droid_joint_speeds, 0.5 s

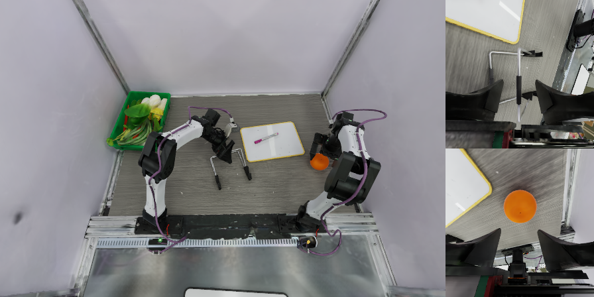R joints -23 93 70 -59 1 -1, 260 -422 94, 12 -7 -99, -38 -92 2, 88. L joints -30 117 86 -42 46 24, 299 6 74, -19 -72 -67, -82 -26 51, 74. Camera -171 11 954, 50 2 -86, 0 -100 -2

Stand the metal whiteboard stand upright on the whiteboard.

[0.00, 0.01, 0.01, -0.01, 0.00, 0.00, 0.00, 0.00, 0.00, 0.00, 0.00, 0.00, 0.00, 0.16]
